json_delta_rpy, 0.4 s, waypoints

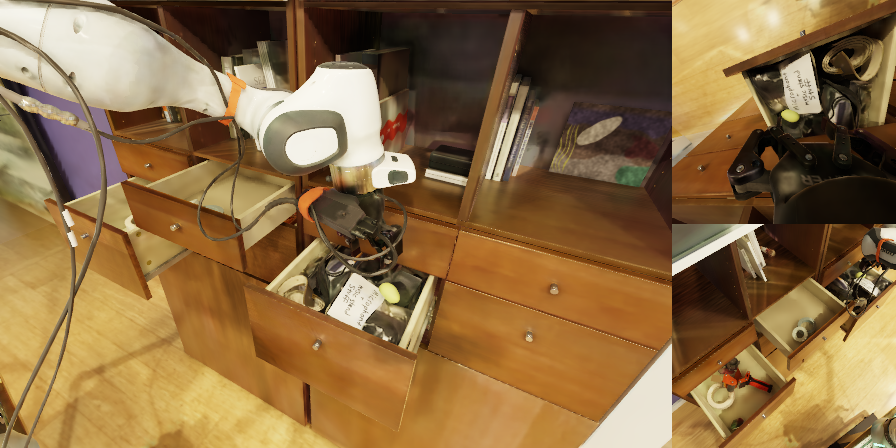R 556 -397 -70, 12 -14 -98, 25 96 -11, 73. Camera 101 -595 320, 72 44 -53, 53 -85 2

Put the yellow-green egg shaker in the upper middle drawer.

{"arm": {"position": {"x": 27.7, "y": -26.9, "z": -29.3}, "rotation": {"roll": -0.3, "pitch": -0.6, "yaw": 1.7}}}
